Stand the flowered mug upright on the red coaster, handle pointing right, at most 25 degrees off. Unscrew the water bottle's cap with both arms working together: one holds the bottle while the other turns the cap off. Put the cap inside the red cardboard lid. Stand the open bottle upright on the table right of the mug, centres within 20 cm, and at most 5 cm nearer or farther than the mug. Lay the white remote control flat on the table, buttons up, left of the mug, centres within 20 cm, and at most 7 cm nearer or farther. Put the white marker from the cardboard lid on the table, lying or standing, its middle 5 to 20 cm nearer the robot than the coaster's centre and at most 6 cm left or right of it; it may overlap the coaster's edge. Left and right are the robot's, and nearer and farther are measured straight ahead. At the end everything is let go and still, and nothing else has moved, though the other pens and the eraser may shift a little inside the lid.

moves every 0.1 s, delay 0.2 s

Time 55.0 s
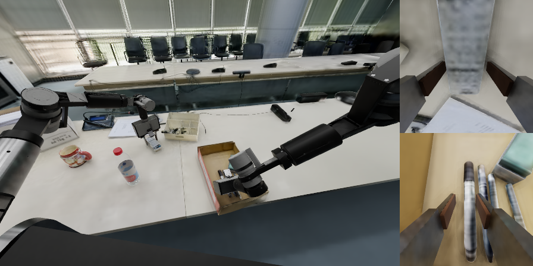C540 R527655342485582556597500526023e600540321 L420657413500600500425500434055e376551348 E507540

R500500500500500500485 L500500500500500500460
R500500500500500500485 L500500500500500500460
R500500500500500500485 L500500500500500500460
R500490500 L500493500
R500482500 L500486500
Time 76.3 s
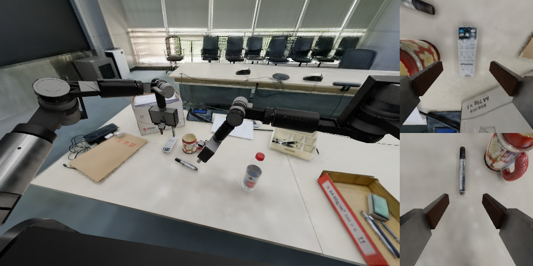C540 R504631359466592519548500588050e610552323 L452631405502600502403501525071e389541347 E507540

R541471486496501493500 L513470481509509493500
R542471486496500493500 L513470479509510493500
R541471486496500493500 L513471478510510492500
R541471485496500492500 L514471478510510492500
R541471485496500492500 L514470479510510492500
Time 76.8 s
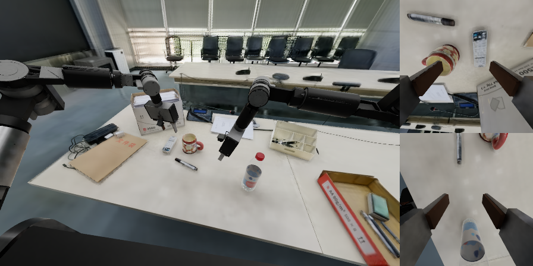C540 R530613350482598509548500588050e624538318 L460614393519596519411509544071e373530342 E507540

R540471486497500493500 L514471479510510492500
R540471486497500493500 L514471478510510492500
R537474487496500493500 L513473480509509493500
R534477488497500494500 L511476482508508494500
R524483491498500496500 L508482487506506495500
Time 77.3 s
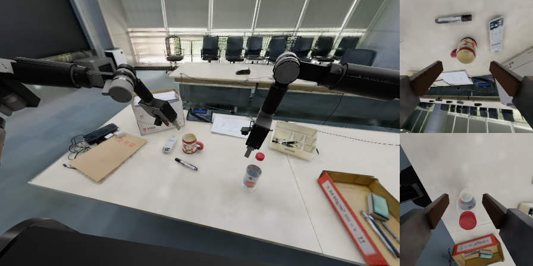C540 R550600342496600502548500588050e632528313 L467600382536588530421512561071e361525337 E507540

R516488494498500497500 L505488491504504497500
R508493497 L503494495
R501498500 L500498499
hold
hold
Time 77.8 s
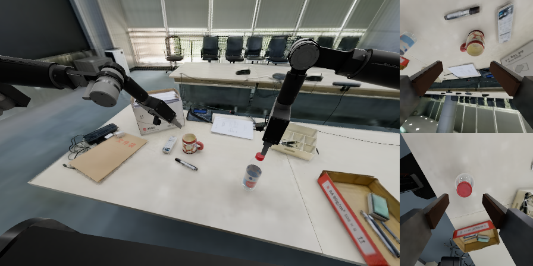C540 R558594339500600500548500588050e636523310 L470595378543584533426512566071e358524335 E507540

hold
L502501501e501501501
L505505502501500500500e505502503
L509509503503500501500e511503506
L514514504505500503500e518505509
L520517504506501503500e523508511
L526519502507502502500e526510512
L531521499507502501500e530512513
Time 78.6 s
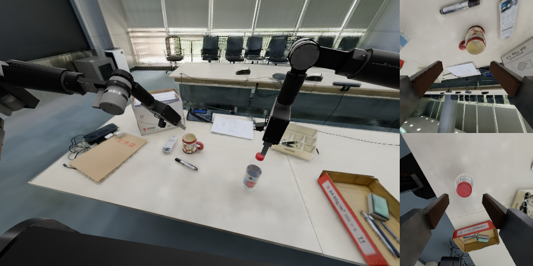C540 R558594339500600500548500588050e636523310 L477600380540583539426504567071e365526338 E507540

L537522494508503500500e533514513
L542522489508505499500e536517512
L546521483508507498500e537519511
L550520476508508496500e539520510
L552519469506509495500e539521508
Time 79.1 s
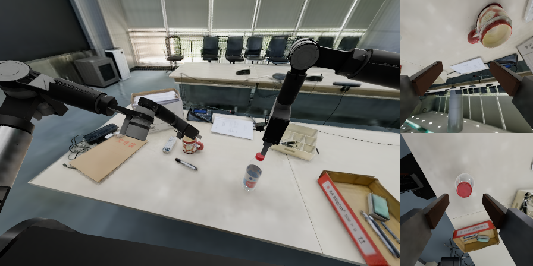C540 R558594339500600500548500588050e636523310 L501612375547573549432494573071e385535345 E507540

L552518462505509494500e539522506
L551515456505510492500e537522504
L547513452503511492500e534521501
L542510452502510493500e531520500
L537507453501509493500e528518499
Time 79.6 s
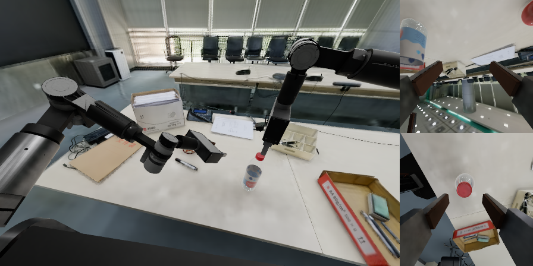C540 R558594339500600500548500588050e636523310 L527619355564562546445495583071e402545347 E507540

L531506456500509493500e524516498
L523505463500507494500e518513498
L516503472499505496500e514509498
L509501483499503498500e507505499
L503501495e503502500
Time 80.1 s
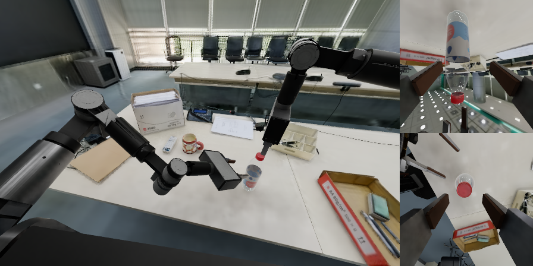C540 R558594339500600500548500588050e636523310 L542621333577553536458500591071e414553347 E507540

hold
hold
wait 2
R500503500 L504502502
R499506500 L508505504
R499507500 L509506504
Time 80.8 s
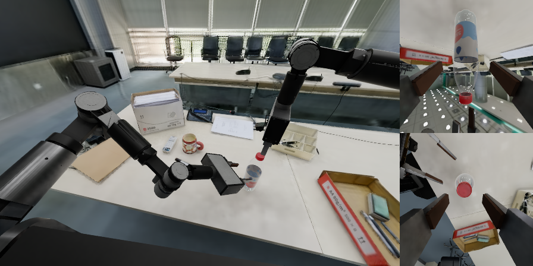C540 R558595339500600500548500588050e636524310 L544622333577553535458501591071e417555346 E507540

R499507500 L510507504
R499507500 L510507505
R499508500 L510507505
R499508500 L510507504
R500507499 L510506504e505512499
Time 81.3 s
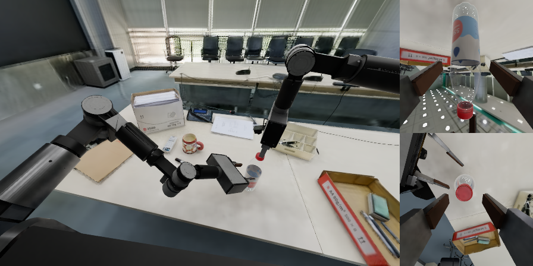C540 R557598339500600500548500588050e636525311 L549625335577553535458501591071e420558346 E507540

R500504499 L506503503e502511500
R500504500 L505504502
R500505500 L507505503
R500504500 L506504502
R500504500 L505504502
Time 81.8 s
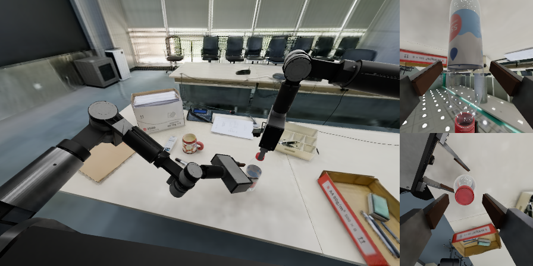C540 R557602339500600500548500588050e636527312 L553628337577553535458501591071e422562345 E507540

R500504500 L505504503
R500504500 L505503502
R500503500 L505503502
R500502500 L504503502e501509500
R500502500 L504503502e500509500
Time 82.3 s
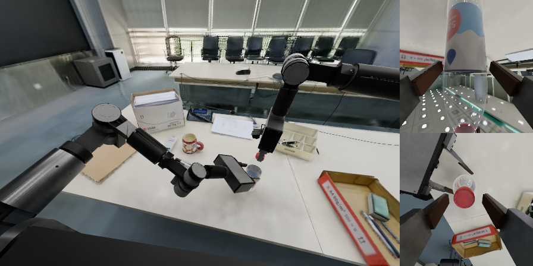C540 R557603339500600500548500588050e636528312 L556630339577553535458501591071e424564344 E507540

R500502500 L504503501
R500502499 L503502501
R500502499 L502501501
L502501501
L502501501
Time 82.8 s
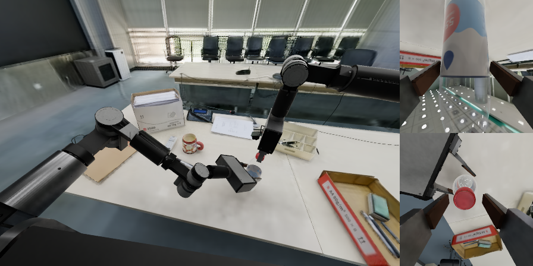C540 R557604339500600500548500588050e636528312 L558631339577553535458501591071e425567344 E507540

R500501500 L502502501
R500502500 L502502501e499508500
Le499508500
R500501500 L501501500
L502501501
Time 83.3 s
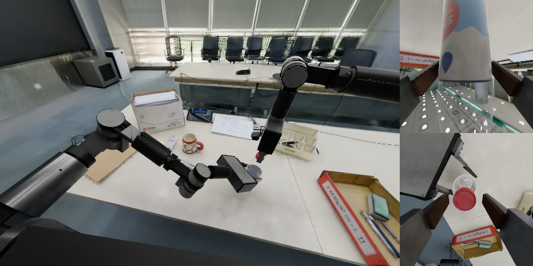C540 R557605339500600500548500588050e636528312 L559632340577553535458501591071e426568344 E507540

R500501500 L502501501
R500501500 L502501501
R500501500500500500486 L501501500501500500460
R500501500500500500486 L500500500501500500460
R500500500500500500495 L500500500500500500460
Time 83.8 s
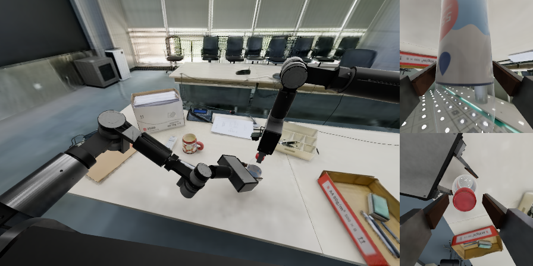C540 R557605339500600500548500588040e636529312 L560633340577553536458500591062e426569344 E507540

L500500500500500500460
L500500500500500500460
hold
R500500500500500500463
R500500500500500500463
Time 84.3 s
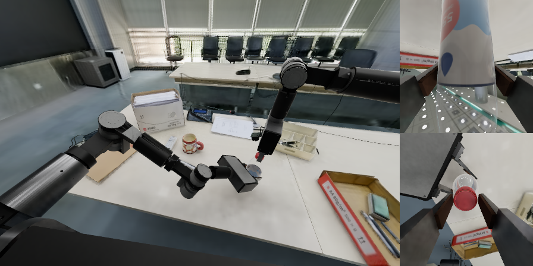C540 R557605339500600500548500588034e636529313 L560633340577553536458500591062e426569344 E507540

R500500500500500500470
R500500500500500500470
R500500500500500500470
R500500500500486500490
R500500500500472500490
R500500500500463500490
R500500500500456500490
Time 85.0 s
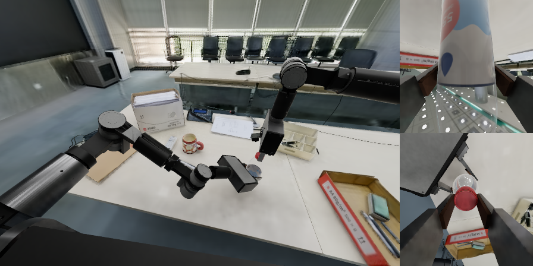C540 R557605339500600500527500596031e636530313 L560633340577553536458500591062e426569344 E507540

R500500500500455500490 Le497506501
R500500500500455501490 Le497507501
R499500500500468501490
R500499500500481500490
R500499500500483500490
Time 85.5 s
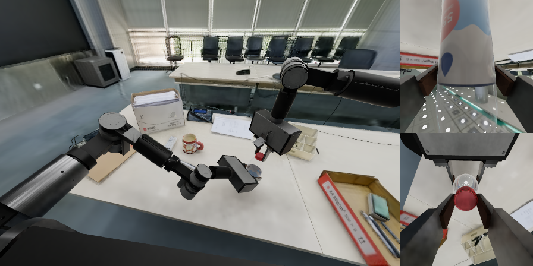C540 R557605339500600500446500584031e637534314 L560633340577553536458500591062e426571344 E507540

R500499500500483500490
R500498499500484500490
R500497499500484500490
R500498500500490500490
hold
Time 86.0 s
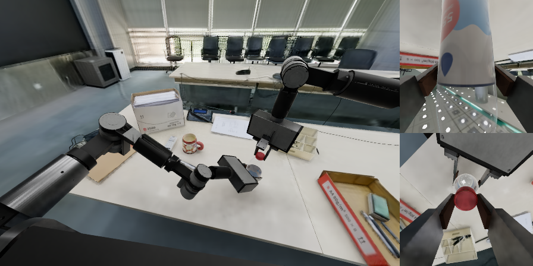C540 R557605339500600501424500565031e637535315 L560633340577553536458500591062e426571344 E507540

Le498505501
Le498505501
hold
hold
hold
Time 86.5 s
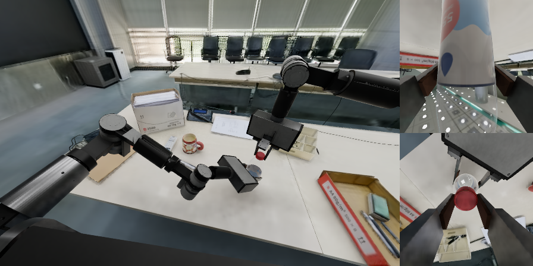C540 R557604339500600501421500561031e637535315 L560633340577553536458500591062e425572344 E507540

R500497500500493500490
R500494500500486500490
R500490500500489500490
R500487500500493500490
R502482500500496500490 L499494501
R504477500 L499488502
R519474497 L496480507
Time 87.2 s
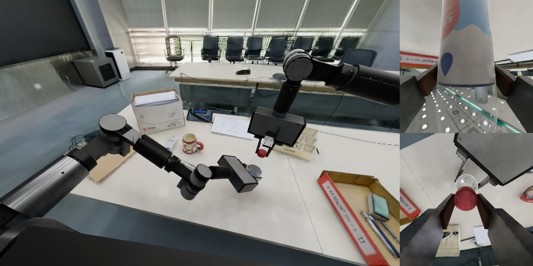C540 R558597339500600500412500548031e639532313 L559631340577553536458500591062e424569344 E507540

R533472495 L492474511
R532477496 L491476512
R527482497 L492481512
R514490499 L496489507
R502498500 L500497502
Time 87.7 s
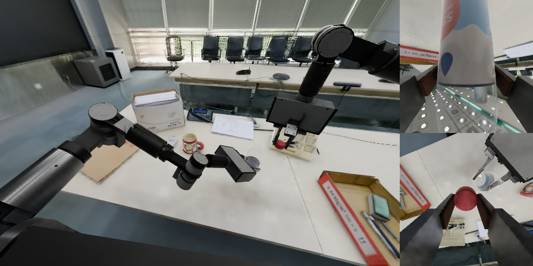C540 R572585337500600500412500548031e646528308 L556621345577553536458500591062e421563345 E507540

L500499500
L500499499
hold
hold
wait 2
R507503504500503500490e505500498
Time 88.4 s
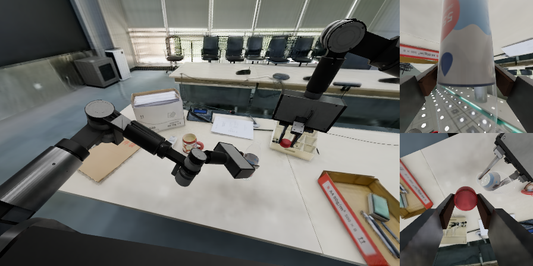C540 R572585337500600500412500548031e652528305 L555620346577553536458500591062e420561346 E507540

R527514512501510500490e521503491
R553529519502519500490e540507480
R577542520502525500490e555512469
R595553514501530500490e563516458
R607562502500533500490e565518447
R610567486499533500490e562520438
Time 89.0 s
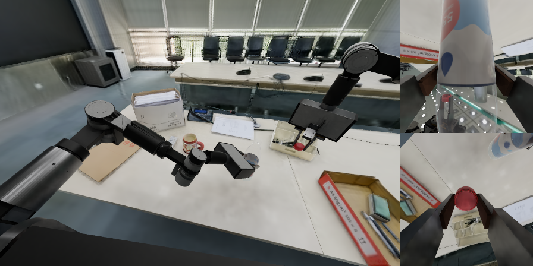C540 R605603346500600504438497578031e671532292 L556620346577553536458500591062e420561346 E507540

R604568469499531500490e554521434
R591565457498528500490e545520434
R572556453497524501490e533518441
R550543459498518501490e522513454
R528525474499510501490e512507472
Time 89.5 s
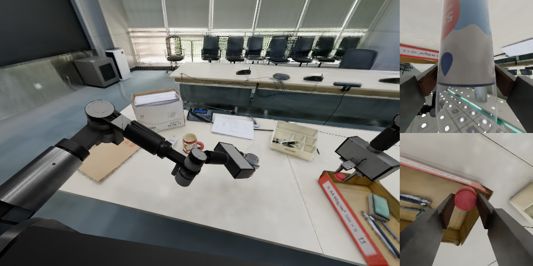C540 R657639329501600501489499599031e697542263 L556620346577553536458500591062e420561346 E507540

R510509490499503500490e504503490
R502501498
hold
hold
hold
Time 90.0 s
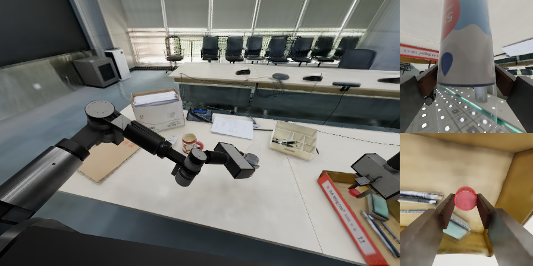C540 R664645323501600500498500600031e702545253 L554621348576553537456500590062e415559347 E507540

L483506531499493501490e489494503
L442518596499477501490e466484508
L406519635501466500490e451479509
L418510604501473500490e460483506
L465502540500490500490e483493502
L494500507
hold
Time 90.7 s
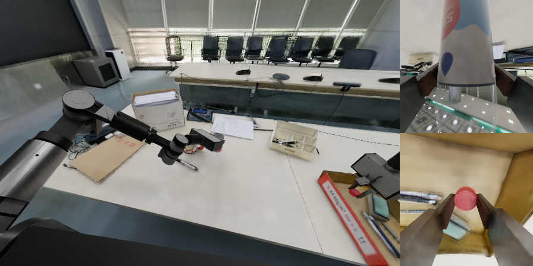C540 R664645323501600500498500600031e702545252 L523627392557553563426500567062e404554349 E507540

hold
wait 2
R500505500 L500502500
R500510500 L500505500
R500511500 L500506500
R500511500 L500506500
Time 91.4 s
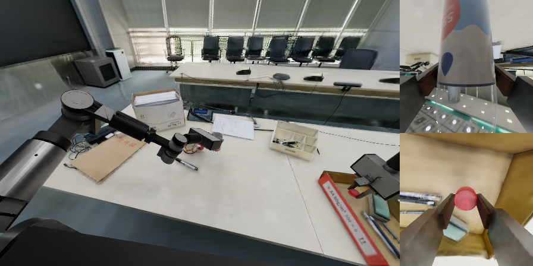C540 R664648323501600500498500600031e702546253 L523628392557553563426500567062e403555349 E507540

R500512499 L500506500
R500512499 L500506500
R500511500 L500505500
R500510500 L500504500
R500508499 L500504500
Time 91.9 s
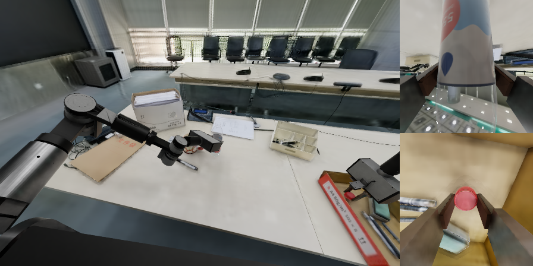C540 R664653323501600500498500600031e701547255 L523631392557553563426500567062e403557349 E507540

R500507499 L500504500
R500504500500501500517 L500502500500500500514
R500501500500501500517 L500500500500500500513
R500500500500500500509 L500500500500500500507
hold
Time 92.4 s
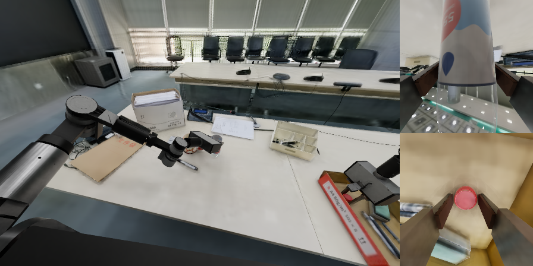C540 R664656323501600500498500600048e701548255 L523632392557553563426500567075e402558349 E507540

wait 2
R500492500 L496496495
R500485500 L492492491
R500474501 L488485487
R500465501 L484480483
R500463502 L483479482
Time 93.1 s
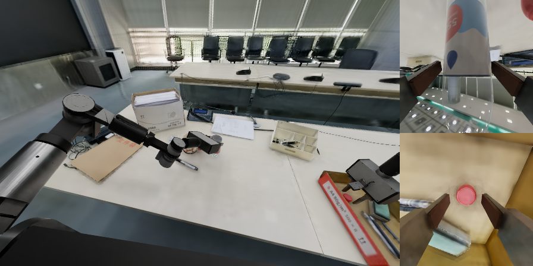C540 R664648322501600499498501600048e701546253 L519628387557553563426500567075e399554349 E507540

R500463501 L483480482
R500472501 L488484486
R500481502 L491488490
R500490501 L495494495e494501500
R500497500 Le498505501
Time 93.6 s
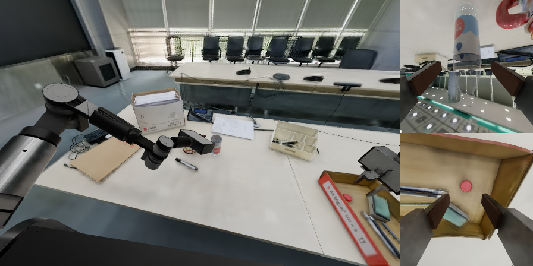C540 R664633322501600499498501600048e702542250 L512620379557553563426500567075e393549349 E507540

hold
hold
hold
hold
hold
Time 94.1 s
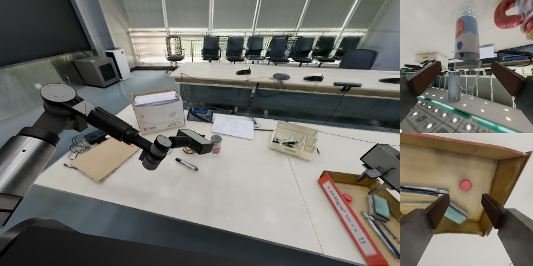C540 R664633323501600500498500600048e702541250 L512620379557553563426500567075e392549349 E507540

hold
hold
hold
hold
hold
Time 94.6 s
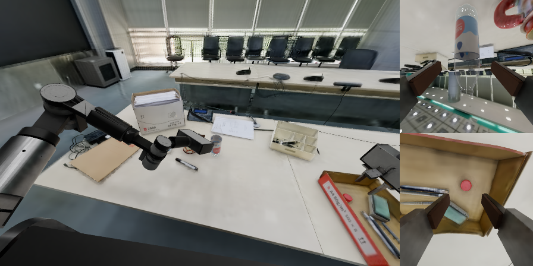C540 R664633322501600500498500600048e702541250 L512619379557553563426500567075e392549349 E507540

hold
hold
hold
hold
hold
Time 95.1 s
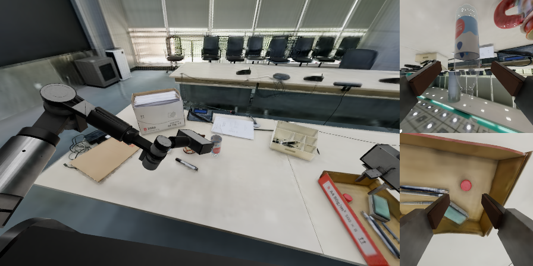C540 R664633322501600500498500600048e702541250 L512620379557553563426500567075e392549349 E507540

done
